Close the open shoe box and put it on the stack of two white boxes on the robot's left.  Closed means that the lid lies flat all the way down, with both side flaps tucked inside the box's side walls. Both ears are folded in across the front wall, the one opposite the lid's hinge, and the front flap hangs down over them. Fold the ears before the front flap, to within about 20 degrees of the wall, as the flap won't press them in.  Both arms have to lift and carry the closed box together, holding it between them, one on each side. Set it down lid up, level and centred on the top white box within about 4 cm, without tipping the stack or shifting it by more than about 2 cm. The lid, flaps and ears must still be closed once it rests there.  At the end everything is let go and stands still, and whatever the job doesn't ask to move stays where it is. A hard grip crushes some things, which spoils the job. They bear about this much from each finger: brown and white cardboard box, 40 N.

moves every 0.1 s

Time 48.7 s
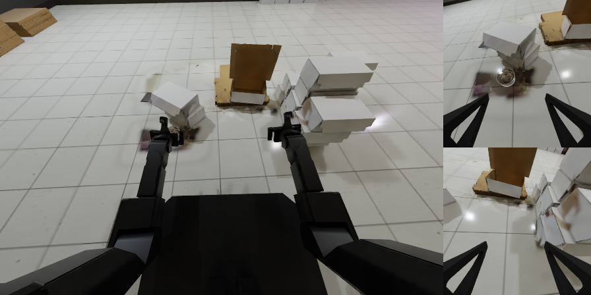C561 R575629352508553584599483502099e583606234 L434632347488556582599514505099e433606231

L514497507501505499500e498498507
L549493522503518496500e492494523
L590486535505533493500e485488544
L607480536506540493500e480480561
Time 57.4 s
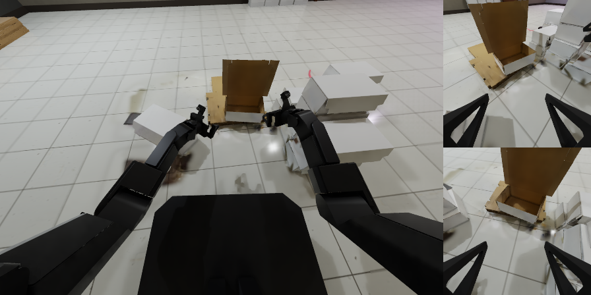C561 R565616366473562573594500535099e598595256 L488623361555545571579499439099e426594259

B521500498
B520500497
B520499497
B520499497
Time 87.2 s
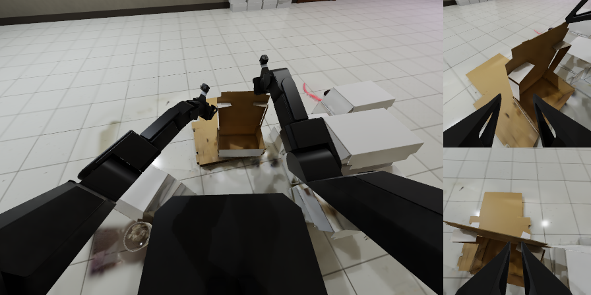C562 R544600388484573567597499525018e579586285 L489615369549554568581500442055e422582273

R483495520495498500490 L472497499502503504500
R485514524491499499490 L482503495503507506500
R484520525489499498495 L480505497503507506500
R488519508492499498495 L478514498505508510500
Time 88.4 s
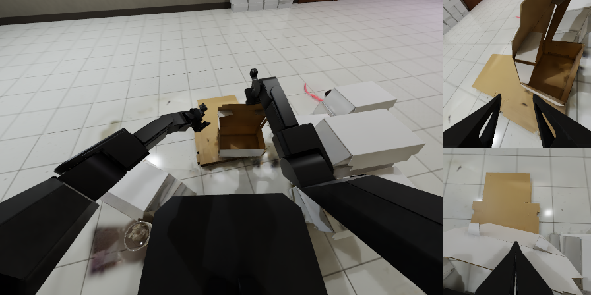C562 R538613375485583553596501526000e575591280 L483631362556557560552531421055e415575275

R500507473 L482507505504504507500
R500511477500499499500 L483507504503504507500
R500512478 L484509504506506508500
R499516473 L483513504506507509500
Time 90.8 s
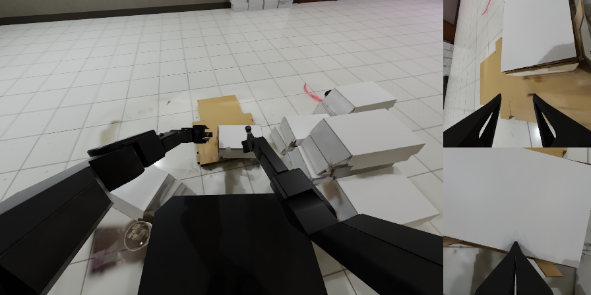C562 R541667341489590541597500526000e577606251 L484660359555565552502561421055e430576284

R495486473497499500500 L510514496
R494493469 L510513497
R498501469499499499500 L509512497
R499504471 L508512496
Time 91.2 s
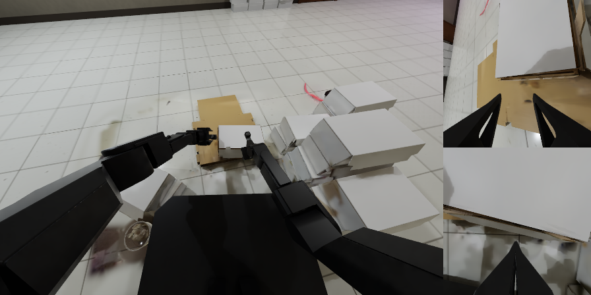C562 R540667329489592537596500526000e578609242 L489664359555565552502561421055e436578285

R499513487 L503508497
R499523498 L499505498
R501530507500500500500 L497502499
R500530514502500501500 L497501499
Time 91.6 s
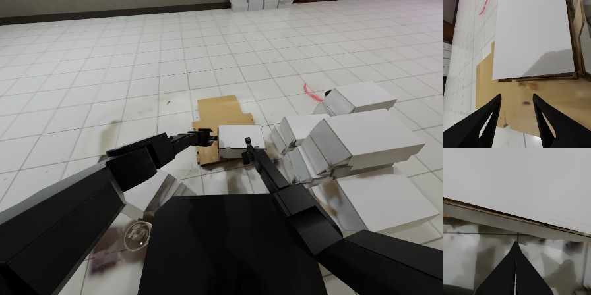C562 R542676329490591541597499526000e578609242 L490665358555565552502561421055e438579285

R497517519503500501500 L497501499
R496511515501500501500 L497501499
R495506515502499502500 L498501499
R497505516503500502500 L498500500
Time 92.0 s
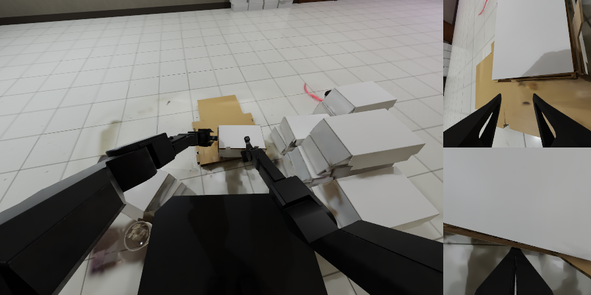C562 R541681335489589545596498526000e577608247 L490666358555566552502561421055e438579285

R498494500 L497500500
R498484481 L498500500
R500468484502500502500
R507462493502501502500
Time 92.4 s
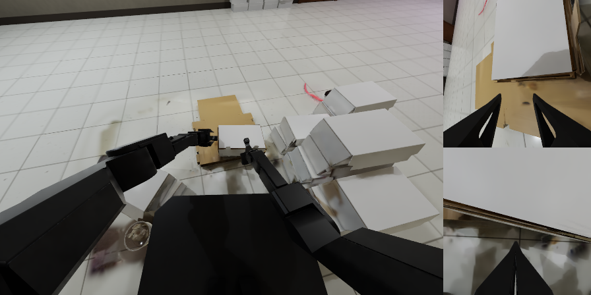C562 R539678329488590542596500527000e577609242 L490666358555566552502561421055e438579285

R512453508505503502500
R507461513506502503500
R509466511505502504500
R517471505501503503500
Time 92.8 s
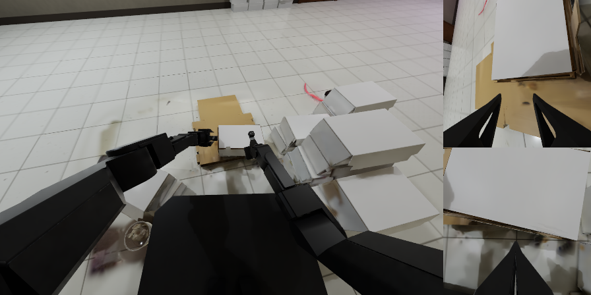C562 R544664332487588545597502524000e581609240 L490666358555566552502561421055e438579285

R523468507503504502500
R527473515504504503500
R529482518503504504500
R536486521503505503500
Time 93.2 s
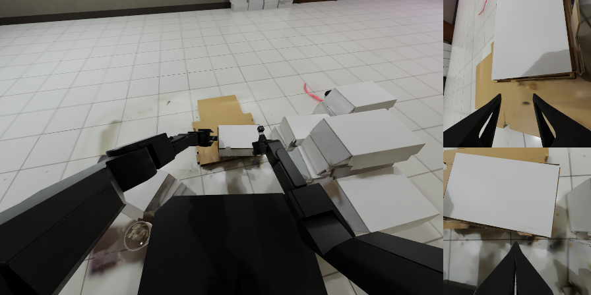C562 R553657336486587548598505520000e586607240 L490666358555566552502561421055e438579285

R528489518502504502500
R526493518502504503500
R526497520501503505500
R534497523501504503500
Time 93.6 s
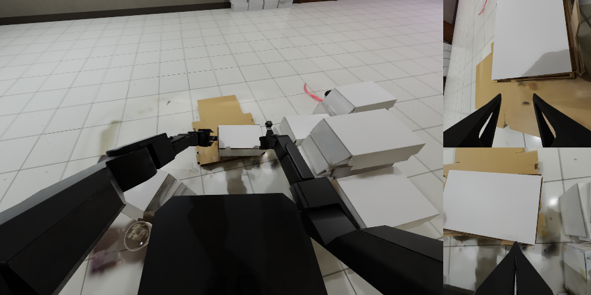C562 R562656343484585549598509516000e590605244 L490666358555566552502561421055e438579285

R530495519501504501500
R520498515501502503500
R514502514501501504500
R517501515500502503500
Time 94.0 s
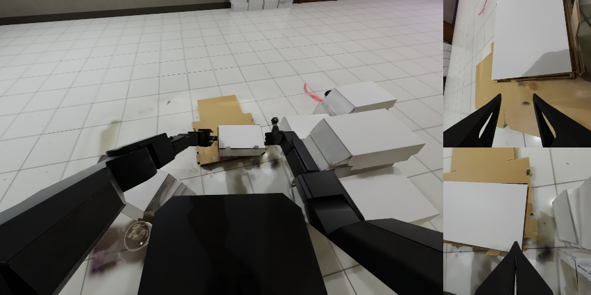C562 R568656349482584551598512515000e593603249 L490666358555566552502561421055e438579285

R518498513500502502500
R515498511
R510499508500501502500
R509498508
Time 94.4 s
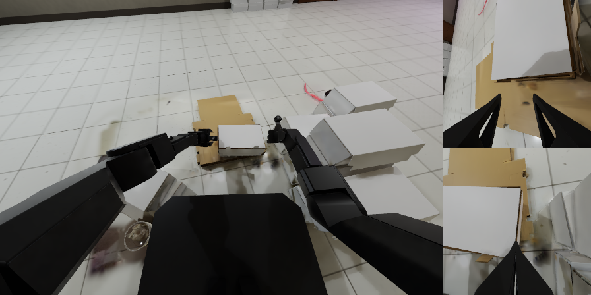C562 R572657352481584550598514514000e594601252 L490666358555566552502561421055e438579285

R510497508501502502500
R510497509501502502500
R510497508
R508496507
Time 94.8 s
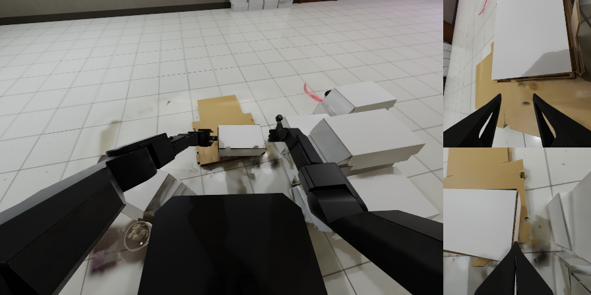C562 R574657354481584550598515513000e595600254 L490666358555566552502561421055e438579285

R506495505
R503495504
R503496503
R503495503
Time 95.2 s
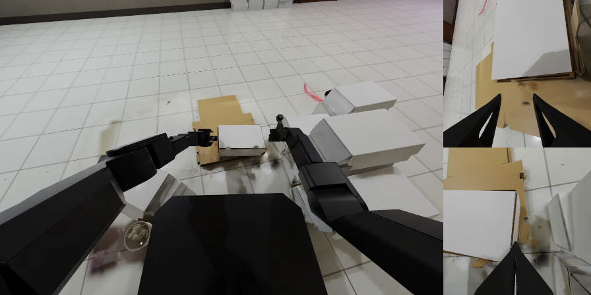C562 R574657355480584550598515513000e595600255 L490666358555566552502561421055e438579285

R503496503
R502497502
R500498501
hold
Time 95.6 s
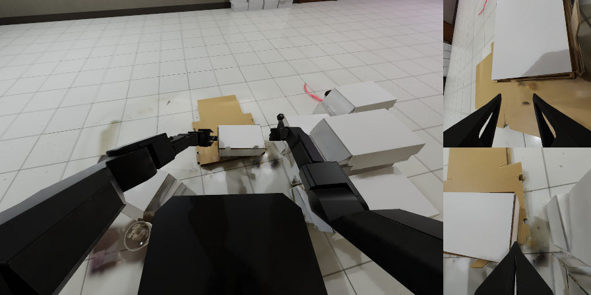C562 R575656355481584551598515512000e596600255 L490666358555566552502561421055e438579285

hold
R500506500e500507499 L499507500e500507500
R500513500e500514499 L500513500e500514500
R499520500e500520499 L499520500e500521499
R499521500e500521499 L499520500e500521500
R499520500e500519499 L499519500e500520500
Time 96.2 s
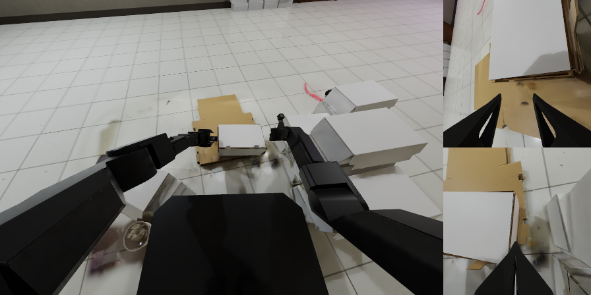C560 R571655360481584551598515511000e590598259 L486665363555566551500561421055e433577291

R499518500e500517499 L499516501e500517500
R499515500e500515499 L499514502e500515500
R499513499e500513499 L499512502e500513500
R499511500e500511499 L500510502e500511500
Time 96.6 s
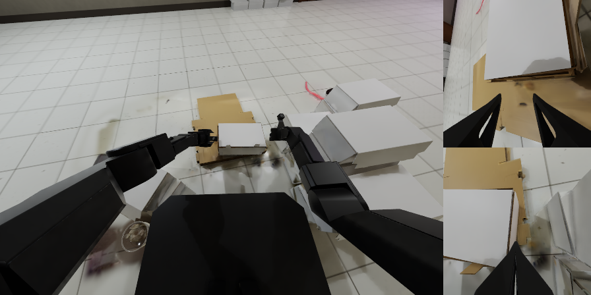C561 R573657357481584551598516511000e592600256 L487667360555566551500561421055e435580287

R499509500e500509499 L500508501e500509500
R500508499e500507499 L499506502e499506501
R498505500e501507499 L505502502e499505502
R498505500e501508499 L506501503e499505503
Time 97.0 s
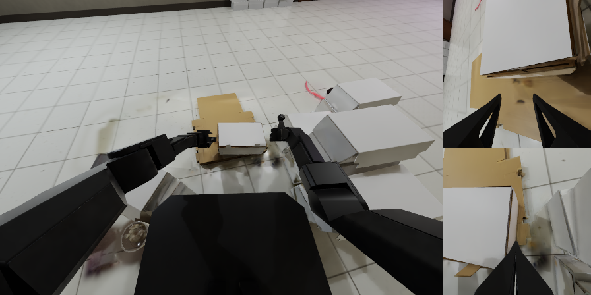C561 R573658357480584551598516511000e592600256 L485668359554567551501561420055e435580287

R497505501e500509500 L506501502e499505503
R497506501e500509500 L502502504e498505503
R497506501e500508500 L503502503e499505502
R497505501e500508500 L501501505e498505502
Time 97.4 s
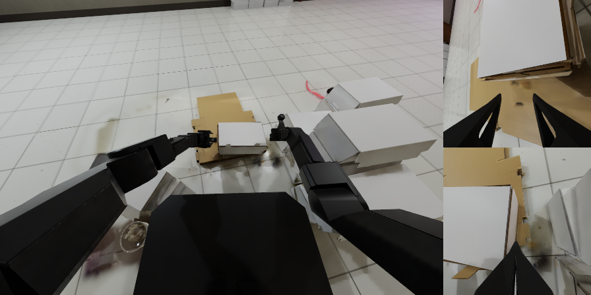C560 R568654361480584551598516511000e587597260 L481665363555566551501561421055e430577290

R497505500e501507499 L502500505e498504503
R497505501e500508499 L503501504e499505503
R497505500e500508499 L501501505e499504502
R497504500e500507499 L502500504e498503503
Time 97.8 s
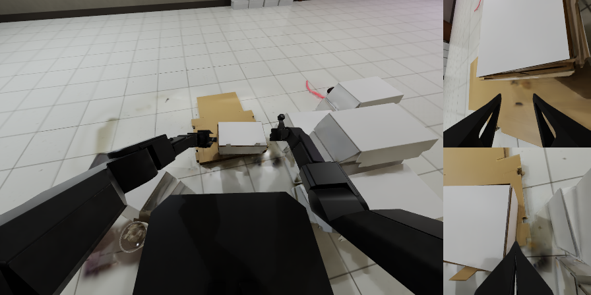C560 R568654361480584551598516511000e587597260 L481665363555566551501560420055e430577290

R497504501e500506499 L502500504e499503502
R497503500e500505499 L501499504e499502502
R497501500e500504499 L501497505e498500502
R497501500e500503499 L502496505e498500502
R497501500 L501496505
R497501500 L501496505
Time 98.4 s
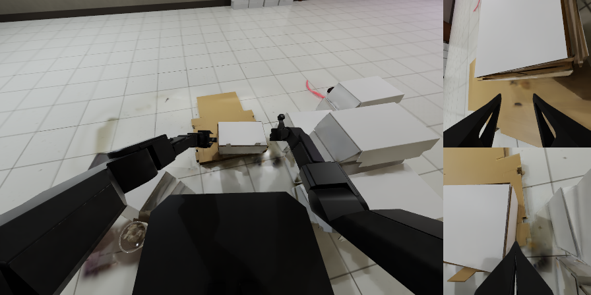C560 R573655357481584551598516511000e592598256 L486666359555566551500561420055e435578287

R497501500 L501497504
R498501500 L501499503
hold
R498501500
L502500501
L502500500
hold
R499502500
R499502500
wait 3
R500513508501498503500 L506501500501499499500
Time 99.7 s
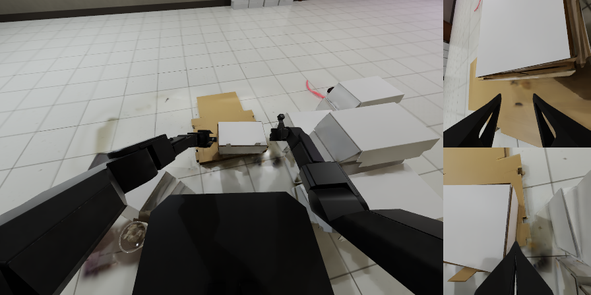C560 R573655358480583553598516513000e592598257 L486666360555566551501561421055e435578287

R500523514502496506500 L510501499502499499500
R505531512498497506500 L514502497502499499500
R506526504496499504500 L513503496
R502522498496499504500 L514505493
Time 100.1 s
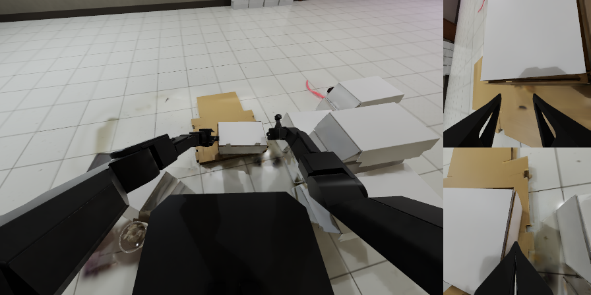C560 R571662363471580553596522519000e592594266 L489664361554564554502563423055e436579287

R496517498498498505500 L514507493
R494514499498499505500 L513507494
R494511500498499505500 L511507494
R496509499499499504500 L505508495
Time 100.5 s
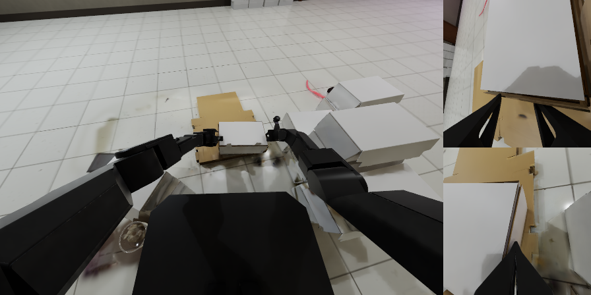C560 R570665363465579551594527522000e592591270 L495664361556563554502564423055e439579288

R496508499498500503500 L502508495
R493506498 L504508495
R490504499 L508507495
R487503500 L509507495
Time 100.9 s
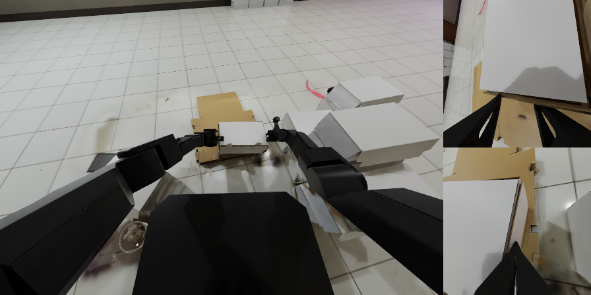C560 R569666363465579550594527522000e591591272 L495665361554564554502563423055e440579288

R487503499 L509506495
R487502500 L508505494
R488501501501499503500 L508505494
R488501501501499503500 L508505494
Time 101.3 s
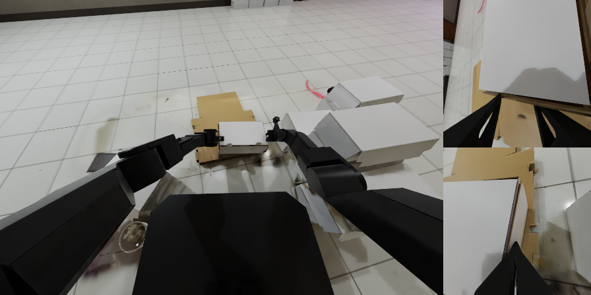C560 R569666363465579551594527521000e591591272 L495665361553564555502563423055e441579288

R488503498 L508505494
R489503498 L508504494
R489502499 L507504494
R490502500 L507504494
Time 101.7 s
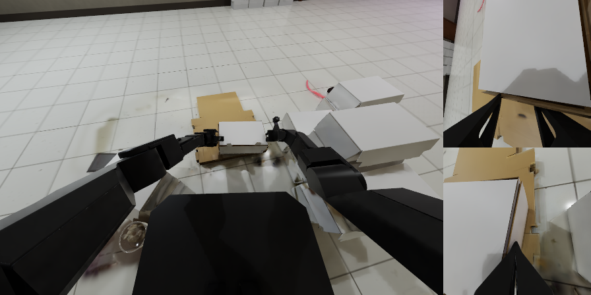C560 R569666363465579551594528521000e591591272 L495665362553565555503564423055e441580288

R490502500 L507504494
R490502500 L507504495
R490502499 L507504495
R490502499 L507503495
R491501500 L507502495
R491502500 L507502496
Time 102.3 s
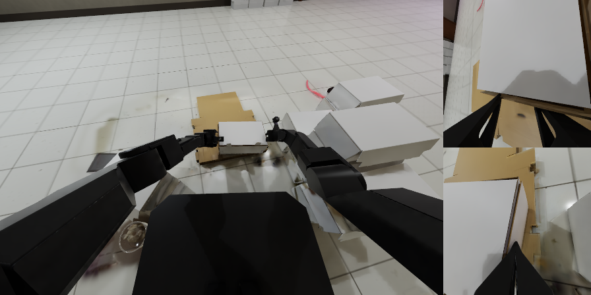C560 R569666363465579551594528521000e591591271 L494666361553565555503563423055e441580288

R491502500 L508501496
R492502499 L507501496
R492501499 L508501497
R492501500 L508501497
R492501501 L507501497
R492501500 L508501497
R492502499 L507501497
R492501500 L508501497
R492501500 L508501497
R490494499 L505494496
R488487499 L503487495
R484476500502498502500 L500476495501502498500
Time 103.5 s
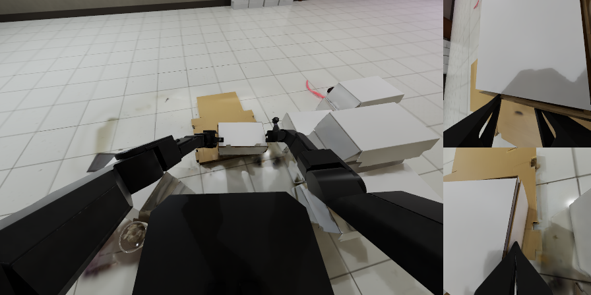C560 R568666361465581547594529520000e591593269 L493666359551567554502562421055e437580286

R483467504504499503500 L499466499502502497500
R482455507506498503500 L498453501503502496500
R480450505505498503500 L496447501503502496500
R476444504506497505500 L492441499504503496500
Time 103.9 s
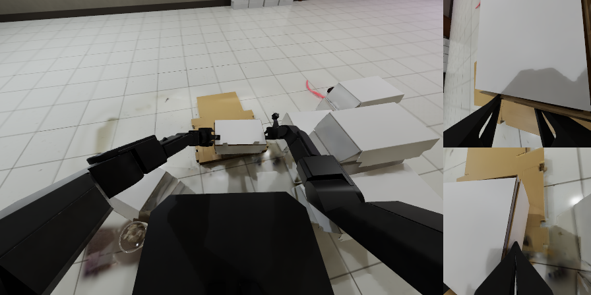C560 R562654359462580545592532521000e590597262 L488655356550568553502560420055e423577283

R473441502507496506500 L488439498504503496500
R481460503506498504500 L497454500504503496500
R490478505505499502500 L507469505504503497500
R497493503 L513480506503503497500
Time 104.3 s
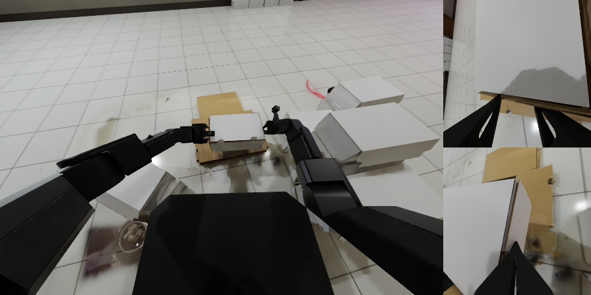C560 R557643359457577547590535524000e589599259 L483646354550567554503561421055e413573280

R497495502 L513483505503503497500
R497496501 L513483505503503497500
R497496501 L513483505503503497500
R497495502 L513483505503503497500
R497495502 L513483505503503497500
R497495502 L513483505503503497500
R497495502 L513483505503503497500
R497495502 L513483505503503497500
R497495502 L513483505503503497500
R497495502 L513483505503503497500
R500500500500500500500 L500500500500500500500 B500500500
hold
L501497502
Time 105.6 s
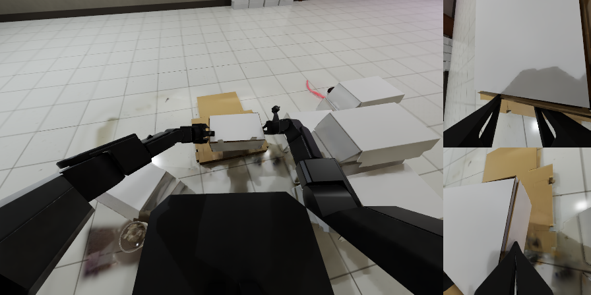C560 R557643359457577547590535524000e589599259 L482646354550567554503561421055e413573280

L501497502
L501497502
L505492504501501499500
L509488505502502498500
L511484506503503497500
L511481507503503497500
L511481506503503497500
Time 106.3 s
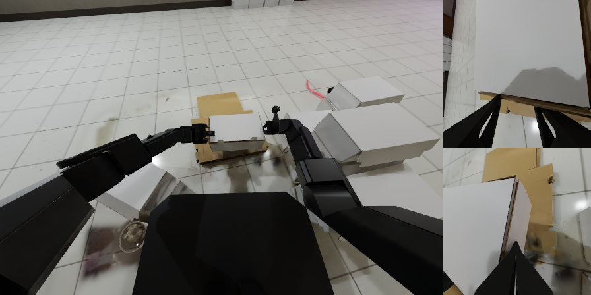C560 R557643358457577547590535524000e589599259 L483646354550567554503561421055e413573280

L511478507504504497500
L511478507504504497500
L511479507504503497500
L511482506503503497500
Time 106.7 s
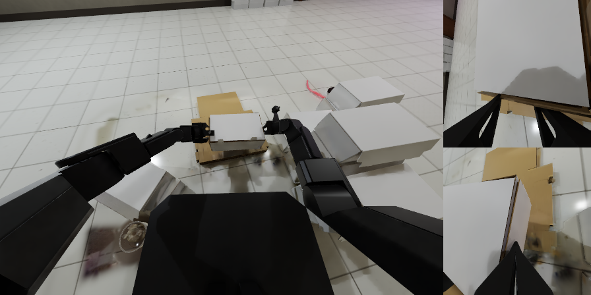C560 R557643358457577547590535524000e589599259 L483644355551567554503561421055e413573280

L511483505503503497500
L511483505503503497500
L510483505503503497500
L510484505503503498500
L510484505503503498500
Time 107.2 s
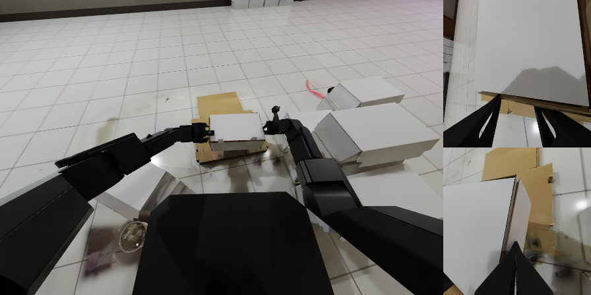C560 R557643358457577547590535524000e589599258 L483644355552567554503561421055e413573280

L511484505503503498500
L511483505503503498500
L511483505503503498500
L511483505503503498500
L511484505503503497500
R495490499 L506475503503503497500
R490481497501499502500 L501466501503502498500
R480469496503497504500 L492457499503502498500
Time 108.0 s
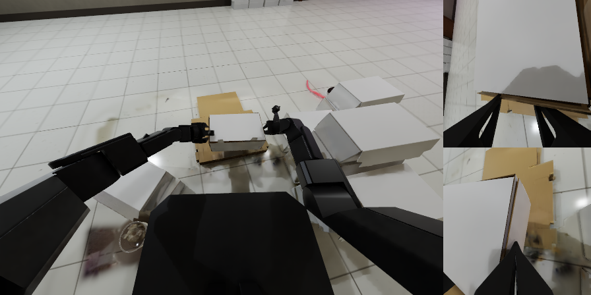C560 R556641357457578545590537523000e588599257 L482641352552567553502561420055e410571278

R475464495504497504500 L487453499504502497500
R469459493504497505500 L481449496504502497500
R465457490504496506500 L477448492504502498500
R461458489504496507500 L473449490504503498500
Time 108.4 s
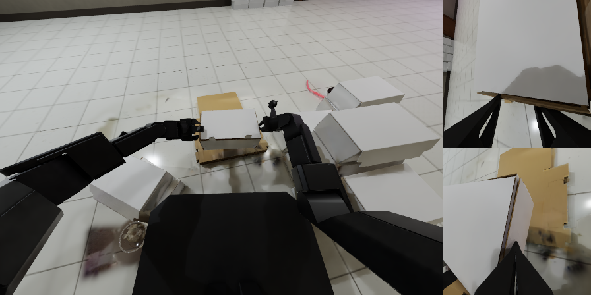C560 R545629352450576543587542526000e583602255 L471629348552567553503561421055e398564272

R460460487504496508500 L472452488504503498500
R462466486504495507500 L474458488504503498500
R465472486504496506500 L477463487503503498500
R471479488503497505500 L483469488502502498500
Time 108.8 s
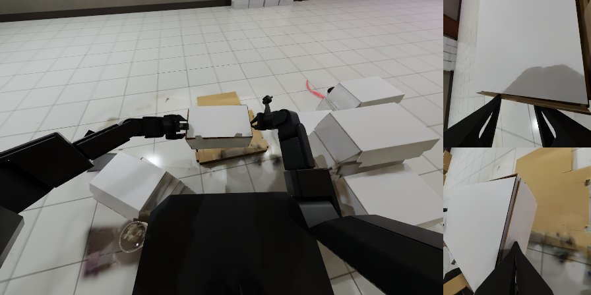C560 R533618347442570542582549530000e577605252 L459618343552566554503562421055e387555264

R468481486502496505500e498503497 L480472488503502498500
R465482484501495505500e500502497 L477474486503502498500
R468485483502494503500 L479476486502502498500
R468486484502495504500 L481480483501502498500
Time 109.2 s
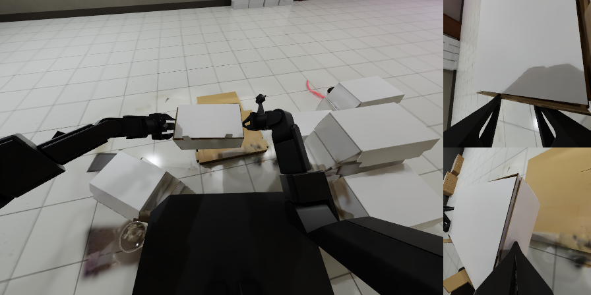C560 R522613342436566540577554533000e575605251 L448612339552565555503563422055e380548257

R464487482502495505500 L476481482
R465488482502495505500e496503497 L477482482
R465489482501495505500e498502498 L477484483
R466490481501495503500 L479484481501503498500
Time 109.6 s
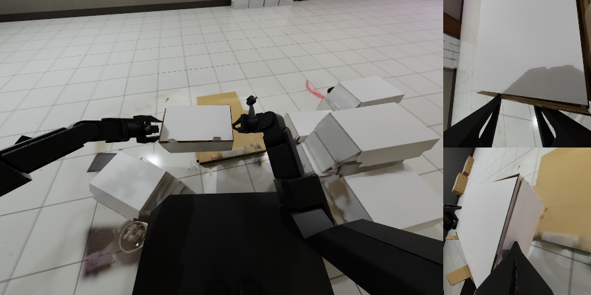C560 R511609336430562537572559536000e571606249 L437609332552565555503563422055e375541249

R468492482501496504500 L481485482501503498500
R464491481502495505500e493503496 L476486483
R464492480502495504500e497502498 L476488481
R467494480501495503500 L479489482
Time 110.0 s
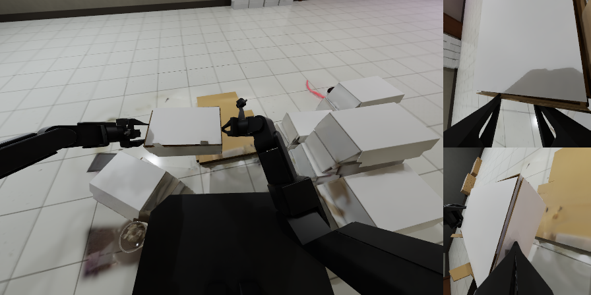C560 R499607330426557535567563539000e567607248 L425606326553565554503563422055e371533241

R466495479501495503500 L479491482
R463495480501496504500 L476490482
R464495479501496504500e493502499 L476492483
R463496478501496504500e495502500 L475493483
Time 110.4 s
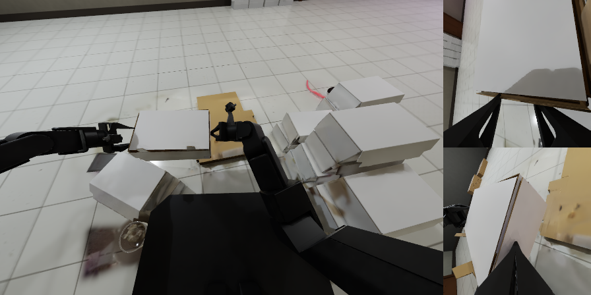C560 R487606325422553533563567540000e563608246 L414604320553565555503563423055e369526235

R464497477502494503500 L476495482
R466499478501495502500 L478496482
R463500477500496503500 L475498482
R461500477500496503500e492501501 L474498481
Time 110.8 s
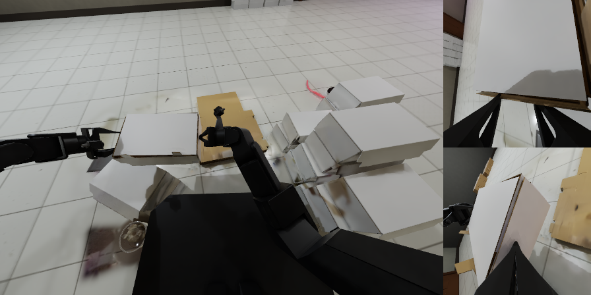C560 R476605319419549532559569542000e559609244 L402603314553564555503564423055e368520231

R464503478500495502500e497500505 L477499481
R465505476500494501500 L477500481
R466506479500496501500 L479500481
R465505479500496502500 L478500482
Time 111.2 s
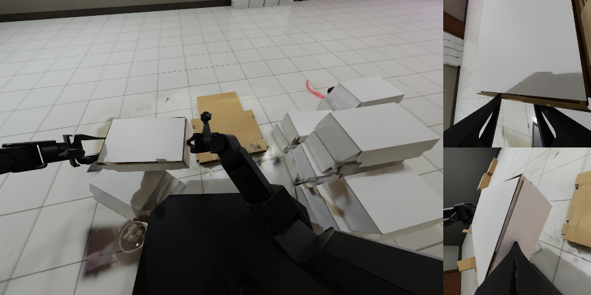C560 R465605312417546530555570545000e555608245 L391604308553564556503564423055e368516228

R463506476499496502500e492500505 L476502481
R463508477e494499509 L476502481
R466508476500495499500 L479502481
R466507479500496499500 L479502483
